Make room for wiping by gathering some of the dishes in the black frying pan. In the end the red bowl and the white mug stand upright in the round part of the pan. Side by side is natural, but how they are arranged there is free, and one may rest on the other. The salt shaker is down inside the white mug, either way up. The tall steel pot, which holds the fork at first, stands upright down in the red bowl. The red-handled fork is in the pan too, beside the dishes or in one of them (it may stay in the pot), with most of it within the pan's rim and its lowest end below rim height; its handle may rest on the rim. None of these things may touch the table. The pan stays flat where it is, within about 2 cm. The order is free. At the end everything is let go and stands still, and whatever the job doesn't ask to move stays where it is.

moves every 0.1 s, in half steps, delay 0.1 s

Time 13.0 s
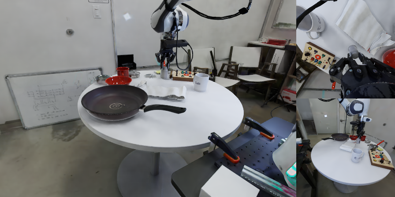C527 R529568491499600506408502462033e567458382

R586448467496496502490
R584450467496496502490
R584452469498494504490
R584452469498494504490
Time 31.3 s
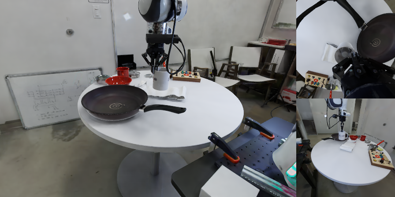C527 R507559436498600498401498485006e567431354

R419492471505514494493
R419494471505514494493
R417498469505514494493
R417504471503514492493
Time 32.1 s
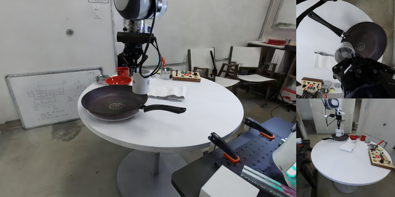C527 R483556420496600498400496494006e560432350

R418544477503514490493
R437566489505512492493
R454576501505512492493
R470570513505510492493
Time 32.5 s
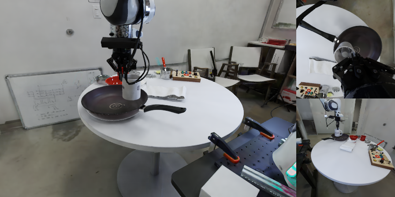C527 R473562414498600497400498499006e554436349

R478564522507508495493
R479556524506506497494
R480550522506506499493
R480540520506504499494
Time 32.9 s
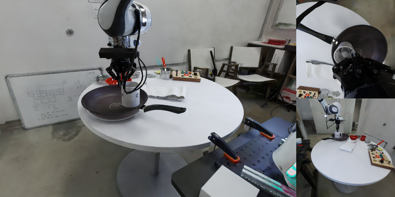C527 R472570413500600497400500500006e550440351

R482536518506504499493
R482534518506504499493
R482532516506504499494
R482534516506504499494
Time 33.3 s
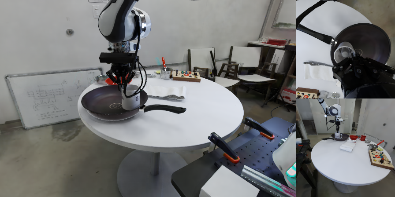C527 R472574414500600498400500500006e548442352

R482528516506504499494
R482528516506504501493
R482526516506504501494
R482524514504504498493
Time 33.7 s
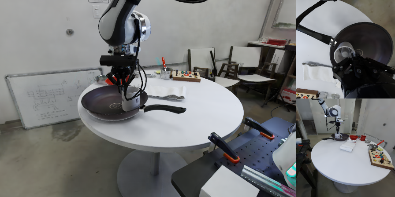C527 R472576414500600498400500500006e548444353

R482520514504506498493
R482516514504506498494
R482514514504504498494
R485514512504504498493
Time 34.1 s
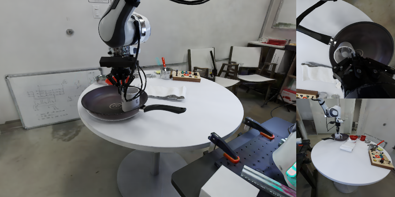C527 R472577414500600498400500501006e547444353

R485514512504504498494
R487514511
R491510509
R495506506
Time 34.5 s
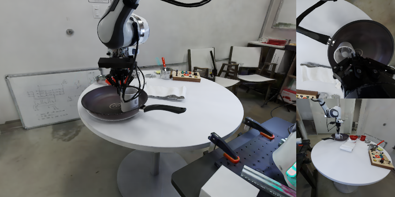C527 R470578415500600499400500502006e546446353

R498502504
hold
R504500500
R504500500
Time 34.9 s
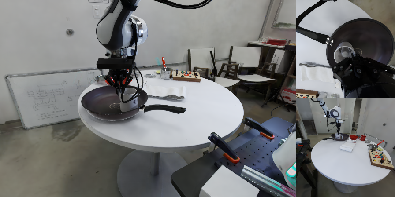C527 R469579416500600500400500502006e545447353

R504500500
R504500500
R504500500
R504500500
R504500500
R504500500
R504500500
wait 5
R502500498500500500525
R502500498500500500525
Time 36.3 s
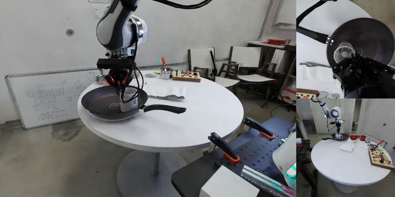C527 R470579416500600500400500502006e545447353

R502500498500500500525
R500502496500500500516
R501502494500500502506
R500500496
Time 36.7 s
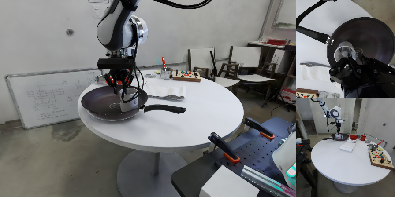C527 R470579416501600500400501503032e545447353

hold
hold
R498498498
R498498498
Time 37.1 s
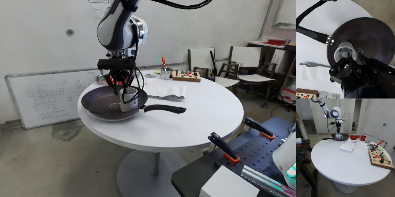C527 R470579416500600501400500502032e545447353

R498496496
R498496496
R498480496
R498464496
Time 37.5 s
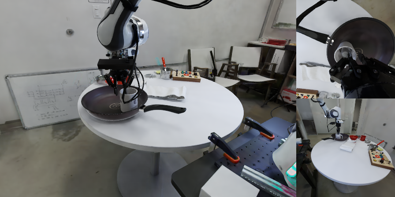C527 R470579416500600501400500502032e546446353

R500442498
R502424498498500502500
R510426519497502506500
R518434540499504508500
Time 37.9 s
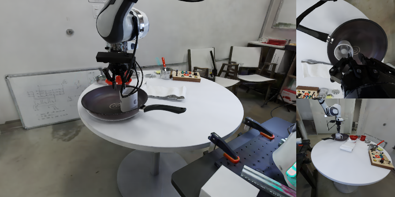C527 R468571417497600502400497503032e548443352

R525460565499504512500
R528482579499502514500
R525502587498502516500
R517512590500502518500
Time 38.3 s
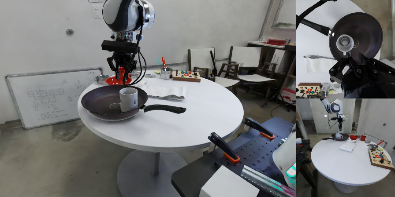C527 R472563427491600504401491506032e552440354

R506520591502500520500
R500528593502500520500
R496534594502500520500
R492536598502500520500
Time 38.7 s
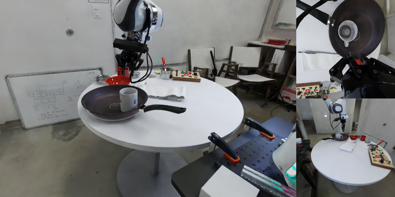C527 R476564439483598506402482508032e555441359

R491538602502500522500
R491538604502500522500
R491538606502502522500
R491536608502502522500
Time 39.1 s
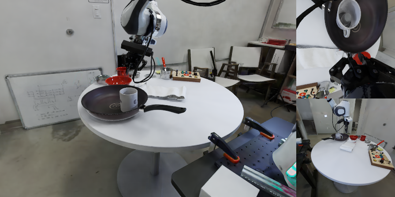C527 R478567452474596508404473509032e557446367

R489536601502502520500
R486534591502500520500
R485530581502500518500
R482526558502498514500
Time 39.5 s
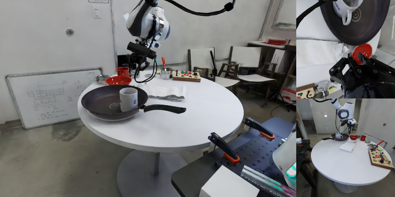C527 R480570464466594510407466510032e560452374

R483522550503498512500
R483520544501500510500
R485520543501500510500
R487520543501500510500
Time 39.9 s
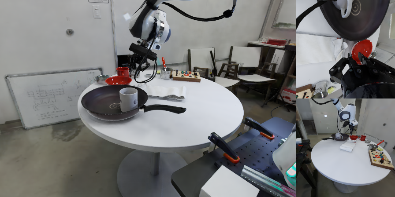C527 R480571470463592511408462511032e561456377

R488520539501498510500
R490520539501498510500
R490520537501498510500
R490520537501500510500
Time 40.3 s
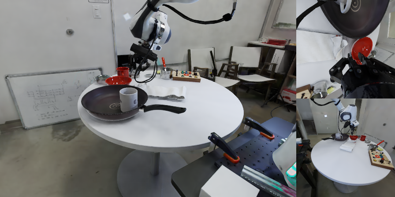C527 R480572473461591512409460511032e561458379

R489518531501500508500
R487516525501498506500
R486514519501498506500
R486514517499498506500
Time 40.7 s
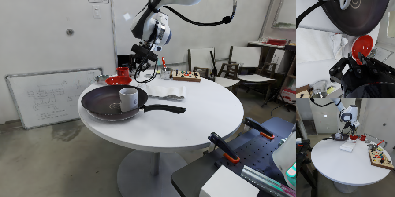C527 R480573475460591512410458511032e562460380

R488514517
R490514517
R492514515
R495510512
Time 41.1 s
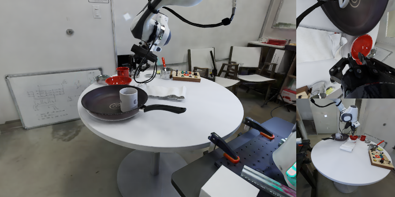C527 R479573476458590512410457511032e562461381

R495504506
hold
R498496496
R501496494
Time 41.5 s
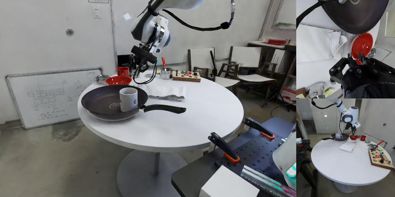C527 R479575478457589513411456510032e562464382

R503498492
R503498494
R505498494
R504498496
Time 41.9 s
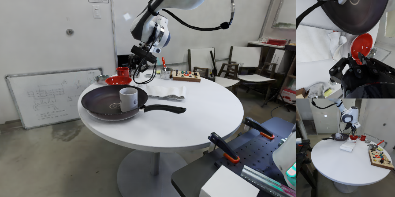C527 R478575478457589512411456510032e562464382

R504498496
R504498496
R504496498
R504496498
R504496498
R504498498
R504498496
R504500496
R504502496
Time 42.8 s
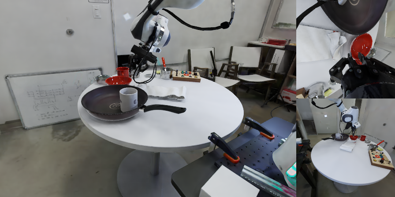C527 R478574478457590512411456510032e562464382

R502502496
hold
hold
hold
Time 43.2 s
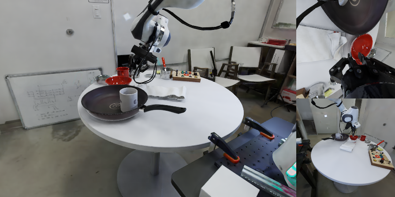C527 R479575477457590511411456510032e562463382

hold
hold
R494512503502500500512
R487524505502500500512
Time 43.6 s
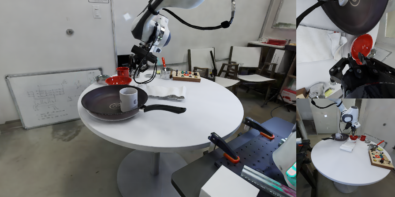C527 R479574477457590511411456510032e562463382

R483536506502500500510
R477546510
R474554515
R472554521
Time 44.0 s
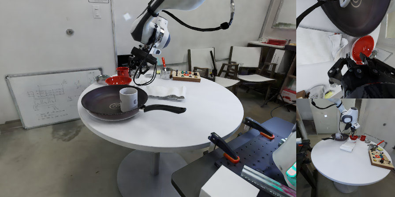C527 R479578476458590510410457510044e561464382

R473544525
R473540527506502503500
R475536529506502503500
R475534529506502503500
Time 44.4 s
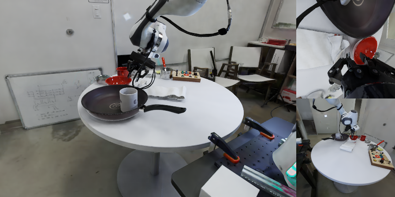C527 R477583475458590509410457510044e560469383

R475532528506502501500
R477530526506502501500
R477530524506502501500
R477532524506502501500
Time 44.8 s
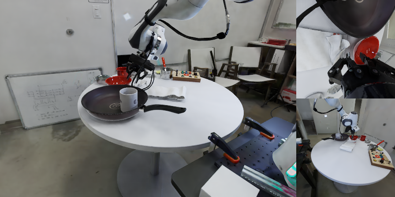C527 R476585476458590509410457510044e559472384

R479528524506504503500
R482524522506504503500
R484518522506504503500
R486514523506504503500
